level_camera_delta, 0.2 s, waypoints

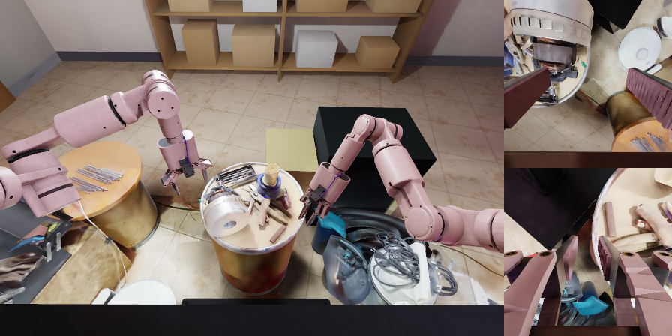R 162 680 371, -33 90 -27, -65 0 76, 25. L -187 588 429, 4 100 -6, -87 0 -49, 81. Base. Camera 778, -1 76 65, 100 1 0

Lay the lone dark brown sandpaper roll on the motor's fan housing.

R500500500500500500501 L500500500500500500499 B500500511
